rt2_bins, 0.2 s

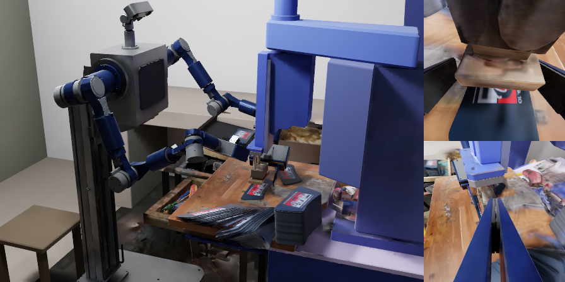R 495 -97 187, 33 80 -51, 93 -38 0, 0. L 526 69 27, 1 -85 -53, -100 -4 5, 86. Camera 949 -1676 846, -32 88 -34, 94 34 0

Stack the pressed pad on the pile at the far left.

0 128 128 128 128 128 128 255 127 127 127 129 128 128 0
